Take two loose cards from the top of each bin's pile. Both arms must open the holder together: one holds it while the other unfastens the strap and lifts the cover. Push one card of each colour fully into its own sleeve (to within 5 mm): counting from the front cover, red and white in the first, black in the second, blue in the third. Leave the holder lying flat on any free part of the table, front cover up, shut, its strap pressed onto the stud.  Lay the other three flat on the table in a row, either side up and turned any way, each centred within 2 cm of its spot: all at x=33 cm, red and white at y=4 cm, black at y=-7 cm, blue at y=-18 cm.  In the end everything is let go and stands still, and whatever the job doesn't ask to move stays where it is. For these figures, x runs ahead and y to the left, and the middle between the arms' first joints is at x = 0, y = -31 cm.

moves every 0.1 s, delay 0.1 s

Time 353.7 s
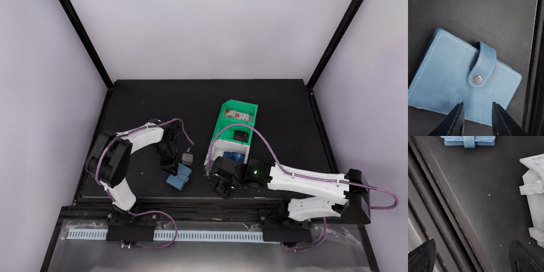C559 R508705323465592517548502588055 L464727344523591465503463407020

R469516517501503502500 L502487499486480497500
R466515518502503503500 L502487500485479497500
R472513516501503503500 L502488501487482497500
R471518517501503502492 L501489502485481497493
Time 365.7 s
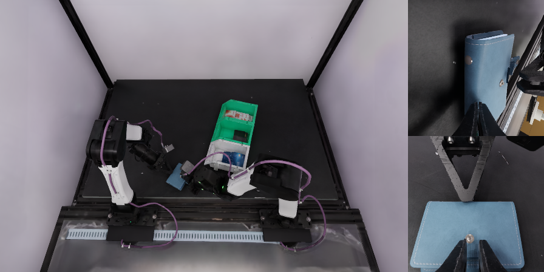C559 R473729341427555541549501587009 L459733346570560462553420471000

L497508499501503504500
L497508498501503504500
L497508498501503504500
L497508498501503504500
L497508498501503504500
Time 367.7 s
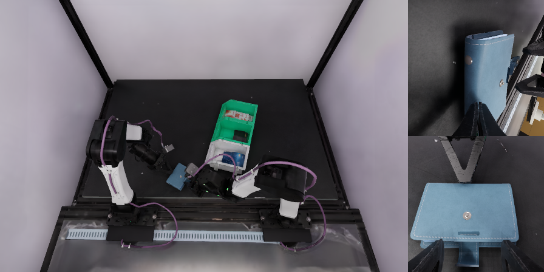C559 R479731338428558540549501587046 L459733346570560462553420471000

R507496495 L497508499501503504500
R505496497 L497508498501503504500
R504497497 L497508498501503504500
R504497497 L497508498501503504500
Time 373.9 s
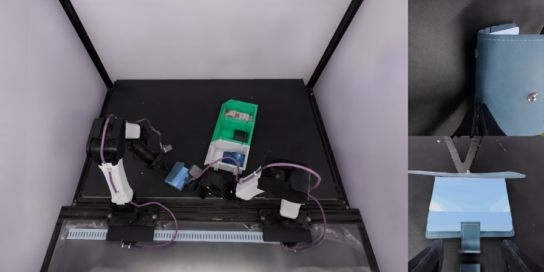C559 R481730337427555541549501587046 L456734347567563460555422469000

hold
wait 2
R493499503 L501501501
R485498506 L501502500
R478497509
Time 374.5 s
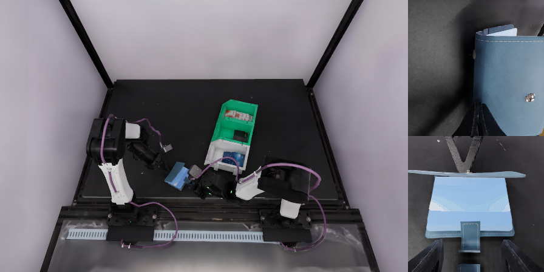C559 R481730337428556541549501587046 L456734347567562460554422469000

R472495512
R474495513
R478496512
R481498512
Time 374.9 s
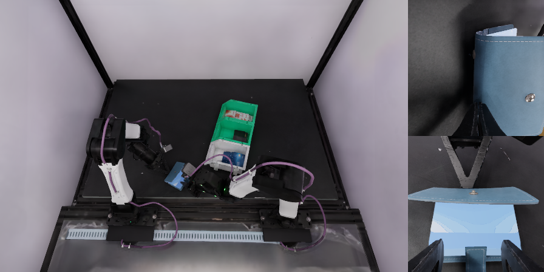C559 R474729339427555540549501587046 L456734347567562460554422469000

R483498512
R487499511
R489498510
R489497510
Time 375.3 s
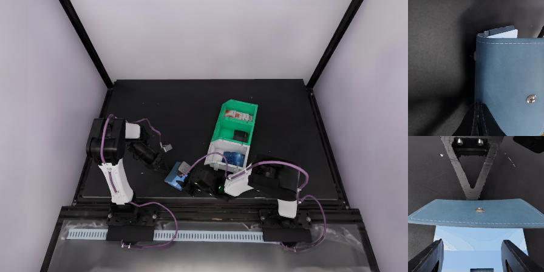C559 R470729340427556540549501587046 L456734348567563461554422469000

R489496511
R488494512
R489493512
R491495511
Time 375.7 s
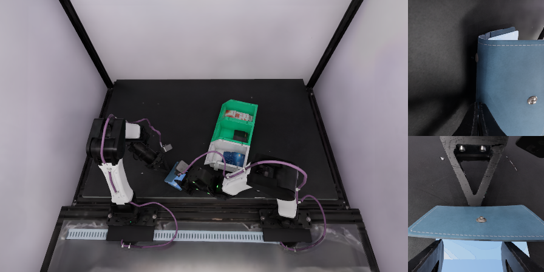C559 R468728341427556540549501587046 L456734348567563461555422469000

R493496510
R495498508
R496499508
R495498508
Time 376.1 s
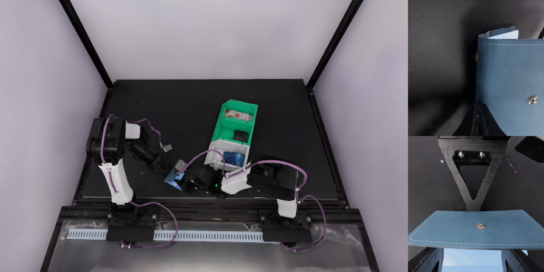C559 R468728342427556540549501587046 L456734347568563461554422469000

R495498508
R496497508
R497497505
R498498502
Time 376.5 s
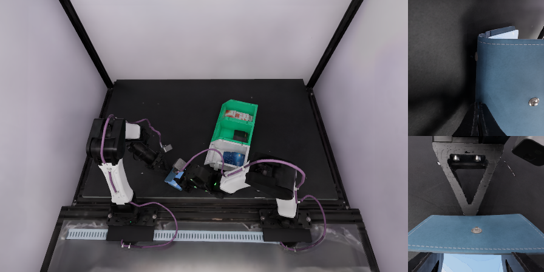C559 R467727344428556541549501587046 L456734347568562461554422469000

hold
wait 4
R499499501
R497498502
R496497503
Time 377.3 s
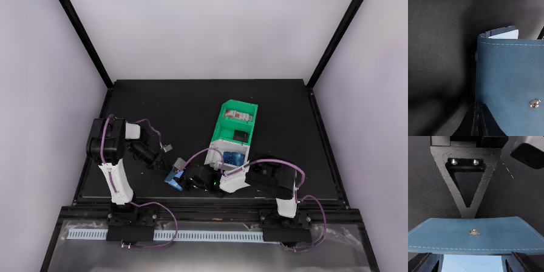C559 R466727344427555541549501587046 L456734347568562461554422469000

R495497503
R496498502
R496499503
R497499503 L497494501
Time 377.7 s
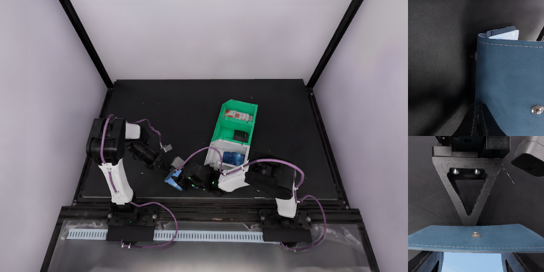C559 R464726345427555541549501587046 L456734347568562461554422469000

R497499503 L494488501
R497500503 L487481504
R497500503 L481475508
R496501504 L471473516
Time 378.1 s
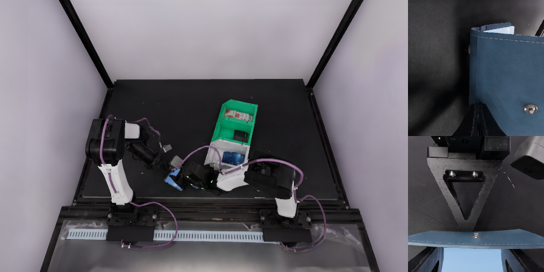C559 R463725345427555541549501587046 L455731347568562461555422471000

R495501505 L464472518
R495501505 L469477512500503500500
R493502506 L467478507502504506514
R491504507 L465479503503505512509
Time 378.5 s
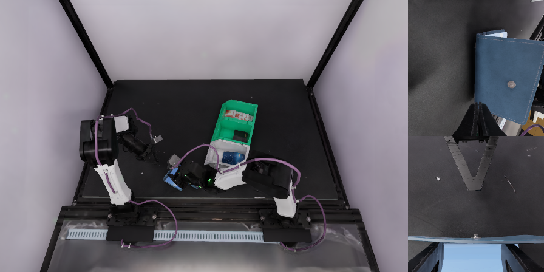C559 R461725347427555541549501587046 L446724354568564465556423469002

R492504506 L470483502504504512508
R490506507 L465479505508503516507
R489507507 L461477505509503519509
R491505506 L467482504507502516507
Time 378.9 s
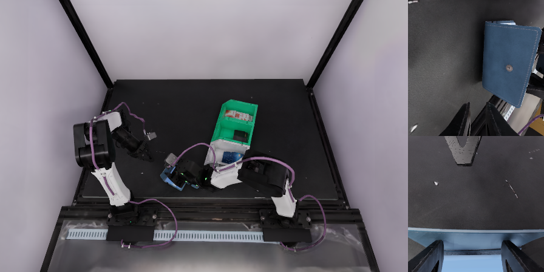C559 R457726349427555541549501587046 L437720356558575468565434463018

R491507507497500496500 L463482502509503516510
R490508508495500493500 L461484498510505517510
R486509510494500490500 L456483495513508519516
R487512509492500487500 L453481495516511520511
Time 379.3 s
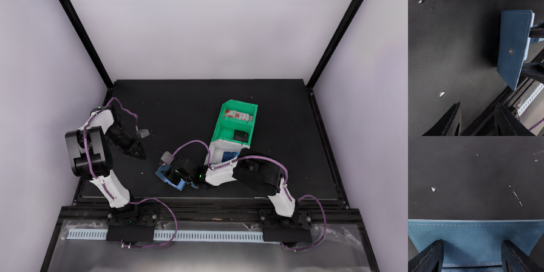C559 R451726352428557540549501587046 L427715356545586475573448455031

R492518506491500484500 L452480494518513520516
R495522504490500483500 L451482493517513520510
R502522501492500486500 L464489494511511515506
R505523500492500486500 L467492495510511515510
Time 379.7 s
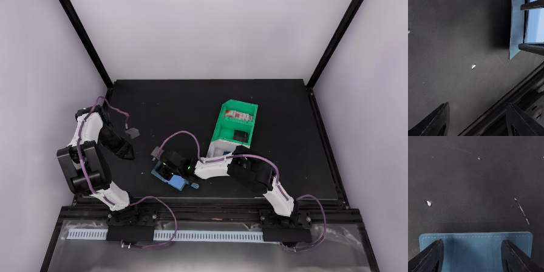C559 R445728355435567536549501587046 L415708355528595489576471442047

R507522499492501488500 L470495496509511513510
R503518501493501489500 L468494496510510513507
R504513500495501492500 L474495498508507511500
R504511500495501493500 L477497500507507510510
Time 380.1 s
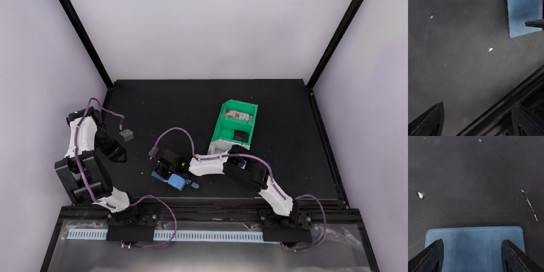C559 R445732356441574532549501587046 L409705353518598496574484434056

R505511500495501494500 L480499501506506509510
R502510501496501495500 L479500501506506508507
R503509501496501495500 L480498502506505508500
R503509500496501495500 L481497502506505508500
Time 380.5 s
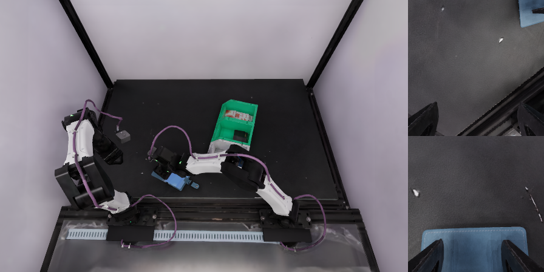C559 R445734356444577531549501587046 L405704352513599499572490431066

R503507500496501496500 L482498502506504508500
R502507500497501496500 L482498502506504507500
R503507500497501496500 L483499502505504507500
R503506500497501497500 L486500504504503506500
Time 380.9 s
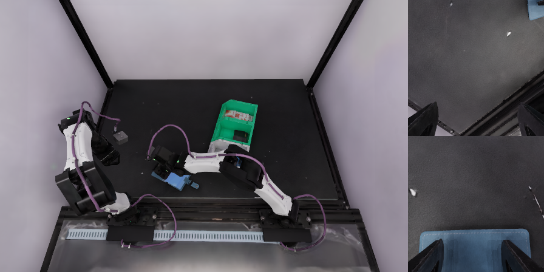C559 R444735356446579529548501587046 L403703351509600504570497429066

R505505500498501497500 L488501504503502505500
R505504500498501498500 L490502504502502504500
R504504500 L490502504502501503500
R503503500 L491501504501501503500
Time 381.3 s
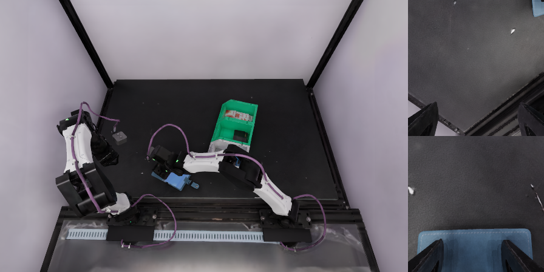C559 R444736356447580529548501587046 L402703352508600505569498427066

R503502500 L491501504501501503500
R502502500 L492501503501501503500
L494501503
L496501502
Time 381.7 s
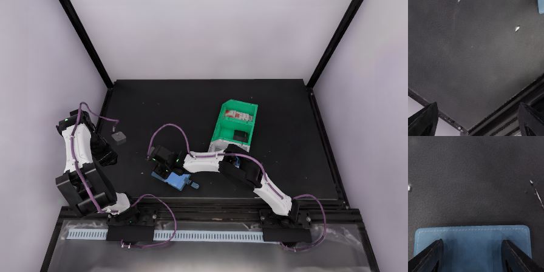C559 R445736356448581528549501587046 L400703352505600506568501427066

L499501501
hold
hold
hold
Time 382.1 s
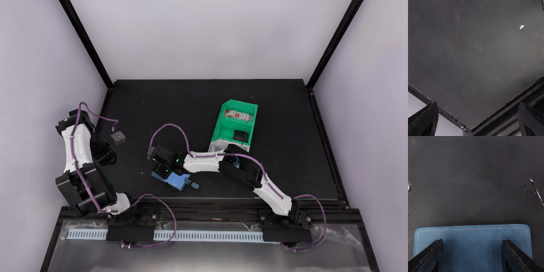C559 R445736356448581528549501587046 L400703353504600506568502427066

R501488499
R503476498
R514468506499505500500
R524460514499509500500
R532455524499513501500
R537454530499516501500
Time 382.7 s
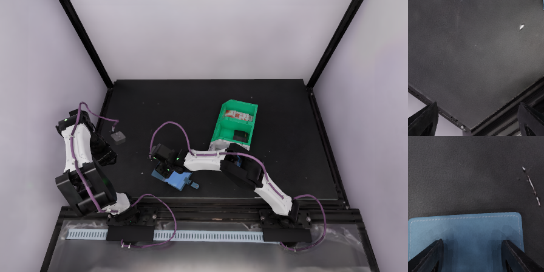C559 R450733358452583528554503584046 L400703353504600506568501427066

R541462530499517500500
R535476520499514498500
R537482517499514496507
R539483517499514496507
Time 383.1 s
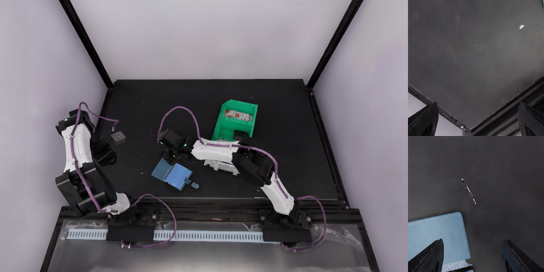C559 R459726369457584533567505574048 L400703353504600506568501427066

R544479521499516496500
R536477516500513498500
R538475521500514498500
R539476521500515497500
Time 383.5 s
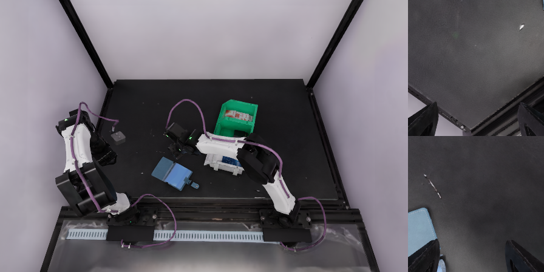C559 R468723375464586536576505565052 L400703353504600506568501427066

R543476523499516496500
R535475518500513497500
R534469522501514499505
R533465523502514499505
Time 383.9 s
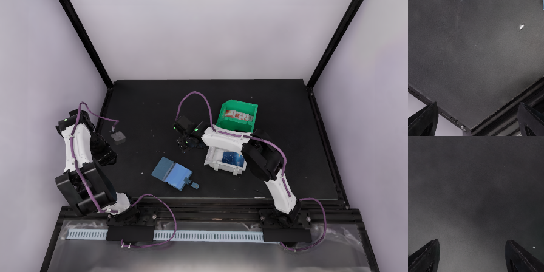C559 R479723381473589536584504553054 L400703353504600506568501427066

R537463526502516499500
R530466520503513499500
R534467521502514498500
R535468521502514498500
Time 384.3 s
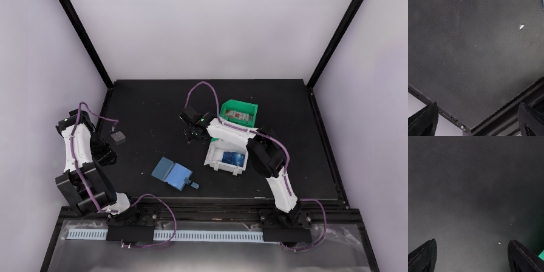C559 R488719388480590538591503541057 L400703353504600506568501427066

R539467525501516498500
R532472519501513498500
R537477520500514496506
R538483519499514495506
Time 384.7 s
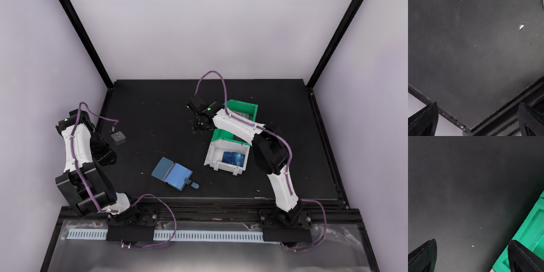C559 R497713396485590540596503528059 L400703352504600506568501427066

R542486522498516494500
R532493515498513495500
R536502517497514493500
R539508516496514492500
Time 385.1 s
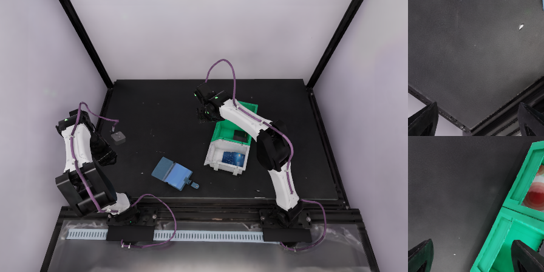C559 R506708404491591541599503514062 L400703352504600506568501427066

R543507521496516492500
R533505514497512494500
R537504516497514494505
R537504517496514493505
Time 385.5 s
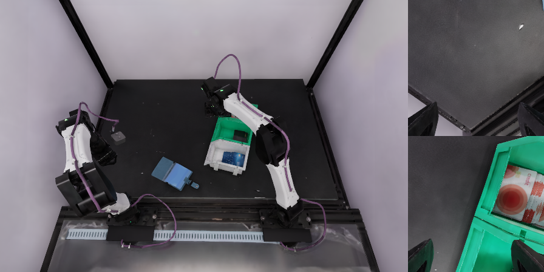C559 R516710410499592538600501501064 L400703352504600506568501427066

R539504521496515493500
R532505514496512493500
R533506509496512493500
R529504505496510493500
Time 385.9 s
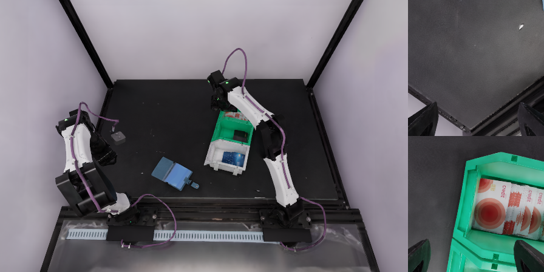C559 R524711417506593536599499488067 L400703352504600506568501427066

R525502507497509494500
R523502505497508494500
R520503502497507494500
R519503500497506494500
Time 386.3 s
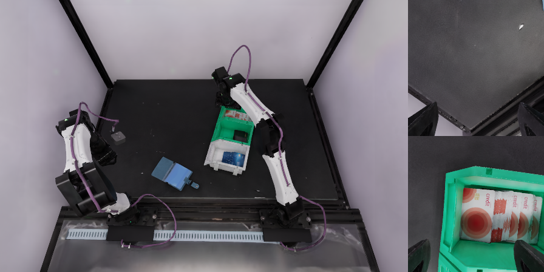C559 R528711421509594534598498480067 L400703352504600506568501427066

R518502500497505494500
R517502501497504494500
R516502501497504494500
R517503500497504494500
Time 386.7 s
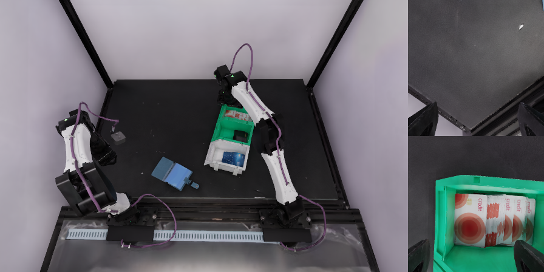C559 R531711423511594533597497477067 L400703352504600506568501427066

R515503497497504494500
R512502495497503494500
R510501495498502495500
R508501495499501495500
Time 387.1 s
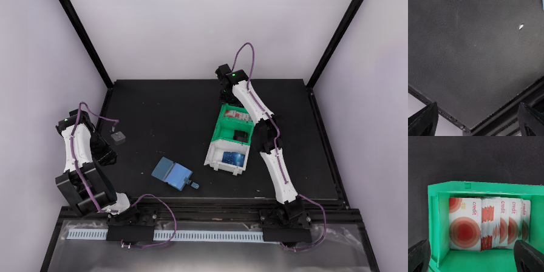C559 R532711424513594531596496474067 L400703352504600506568501427066

R508501494498501495500
R508501495498501495500
R506498496500500496500
R504498498
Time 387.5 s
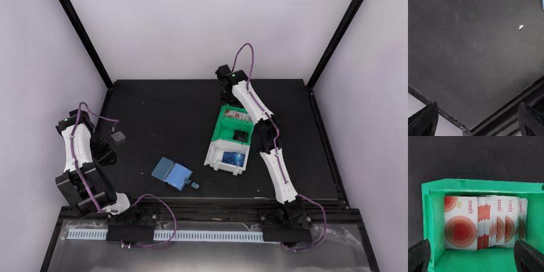C559 R534712423516594530596492474067 L400703352505600506568501427066

R502498499
R500492501
R499489503503500501500
R498490502503500502500
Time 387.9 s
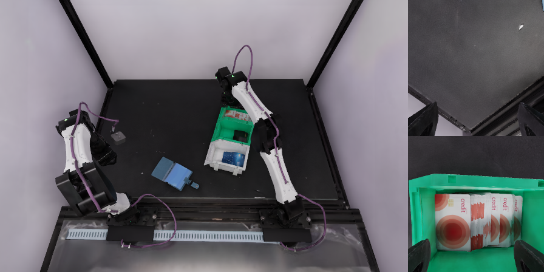C559 R535714422518594528596489473067 L400703352505600506568501427066

R498490502503500502500
R498490502502500502500
R498492501
R499497500
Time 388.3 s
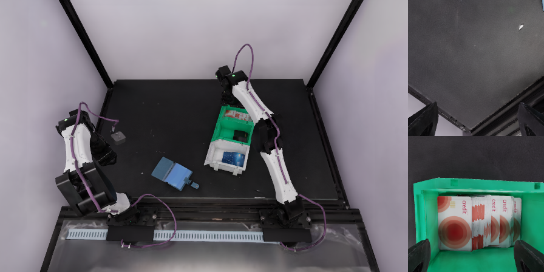C559 R535712423517594531596491473067 L400703352505600506568501427066

hold
R500504497
R500504497
R500504498
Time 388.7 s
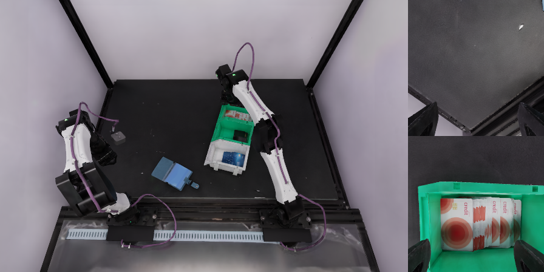C559 R535711423517594531596491473067 L400703352505600506568501427066

R499504499
R499504500
R499504500
R499505500
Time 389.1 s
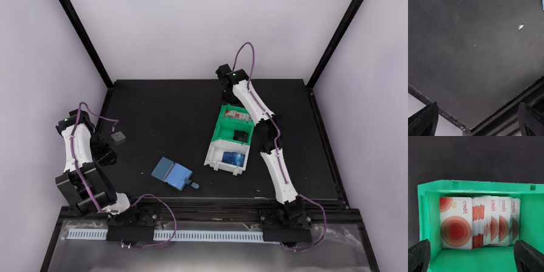C559 R535710422517594531596492473067 L400703352505600506568501427066

R499507500
R499507500
R500507500
R505521501498500499511
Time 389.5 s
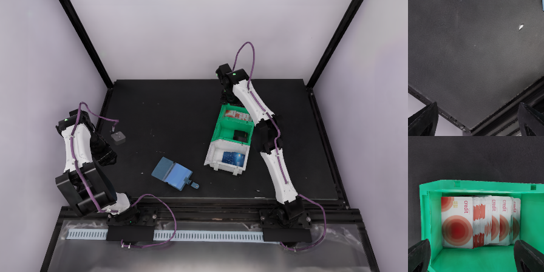C559 R534710422516594531596492473067 L400703352505600506568501427066

R509534502498501499511
R511539502498501498508
R510528506501502500508
R506511513506501502507
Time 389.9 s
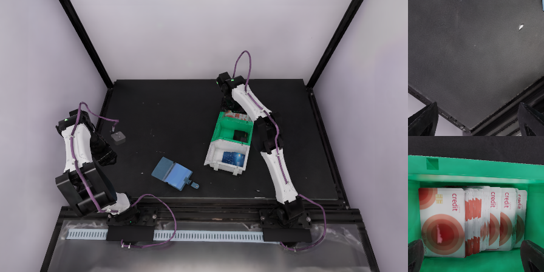C559 R538724420520595522595486473081 L400703352505600506568501427066

R504507513507501502500
R504509509505500501500
R503503507504500501500
R502500507505500501500
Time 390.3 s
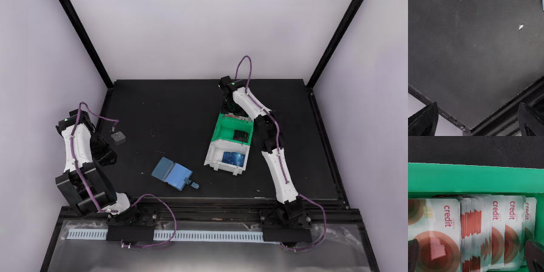C559 R539729422520595523595487471085 L400703352505600506568501427066

R502500506504500501500
R502503504503499501500
R501502504503499501500
R501503503503499501500
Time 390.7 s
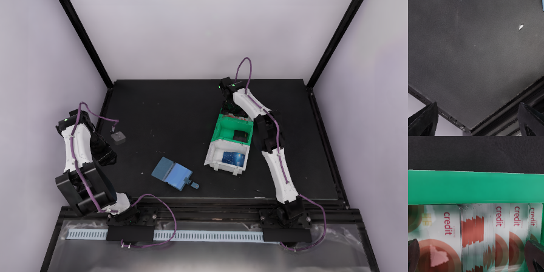C559 R539732422519595525595488471085 L400703352505600506568501427066

R501502503
R501500502
R501496503
R501496502
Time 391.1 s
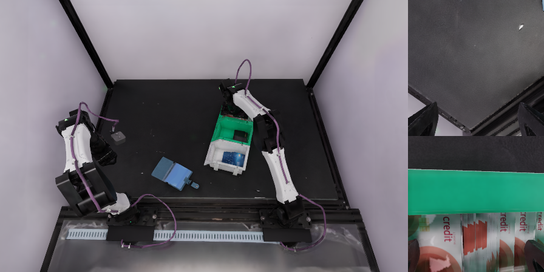C559 R539734423519595525595489471085 L400703352505600506568501427066

R502495500
R502495500
R502495500
R502495500
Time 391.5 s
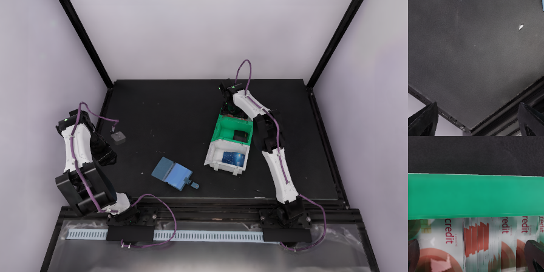C559 R539734423518595526595490471085 L400703352505600506568501427066

R502495500
R502495500
R502495500
R502495499
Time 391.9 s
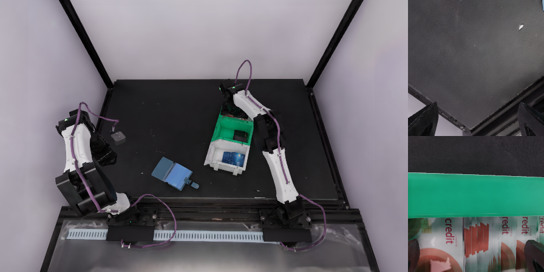C559 R539734423518595527595490472085 L400703352505600506568501427066

R501496499
R500496499
R499496500
R499497500
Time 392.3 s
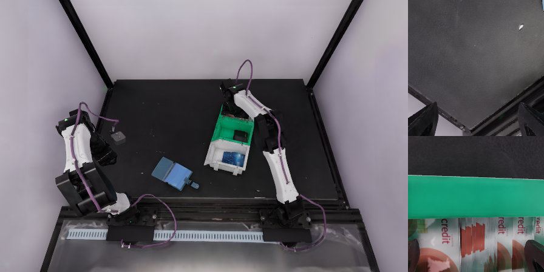C559 R540733423518595527595490471085 L400703352505600506568501427066

R499497500
R499497501
R499497501
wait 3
R499499502
R499499502
R499499502
R500499502
R500501502
R500503501
R501503501
R501503500
R501503500
R500503500
R500503500
R500503500
R500503500
R500503500
R500503500
R500503500
R500503500
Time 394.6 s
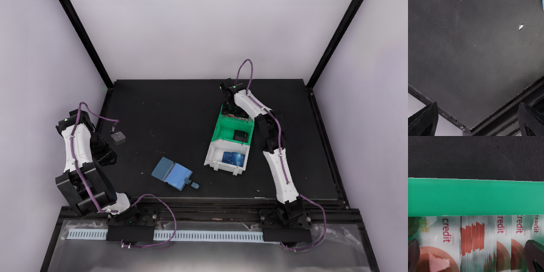C559 R540733423518595527595490471085 L400703352505600506568501427066

R501503499
R501503499
R501503498
R501502499
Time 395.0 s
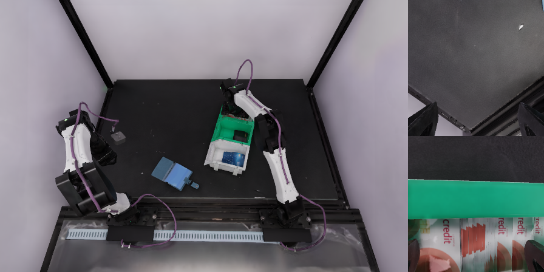C559 R540733423518595527595490471085 L400703352505600506568501427066

hold
hold
hold
hold
R500501500
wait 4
R500502500
R500502500
R500502500
R500502500
R500502499
R500502499
R500502499
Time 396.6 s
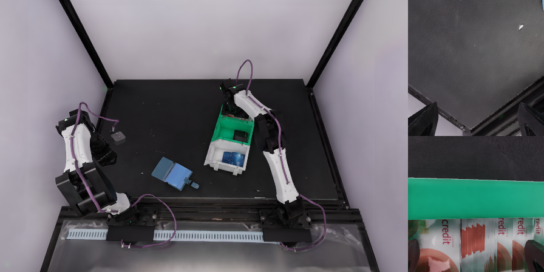C559 R540733423518594527595490471085 L400703352505600506568501427066

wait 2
R501502499
R501502499
R501502499
R500502499
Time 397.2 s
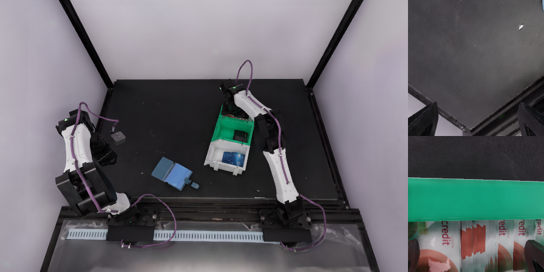C559 R540734423518594528595490471085 L400703352505600506568501427066

R500502499
R500502499
R501502499
R501502499
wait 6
R500501499499500499495
R500500499499500499495
R500500499499500499492
R501500499499501499495
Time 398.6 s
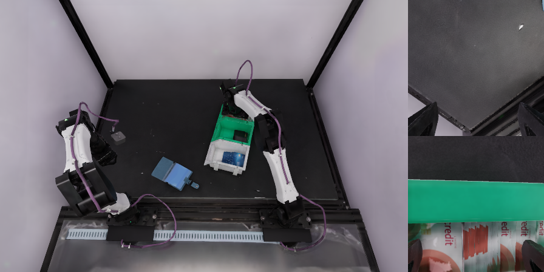C559 R540734424518594528595490471079 L400703352505600506568501427066

hold
hold
hold
hold
